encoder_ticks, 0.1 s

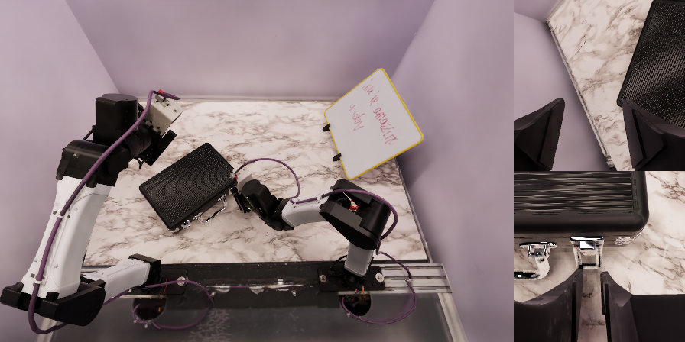R joints 56 105 43 30 15 7, 276 45 26, 66 55 -51, 64 -76 1, 18. L joints -16 67 88 -59 -10 33, 297 274 333, 80 -4 -60, -43 -74 -52, 60. Camera -135 12 889, 51 -3 -86, -2 -100 2
2688,3237,2542,2388,2214,2127,18,1869,2806,3051,1382,1939,2423,60

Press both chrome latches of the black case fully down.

2684,3262,2562,2417,2208,2128,17,1869,2806,3051,1382,1939,2423,59
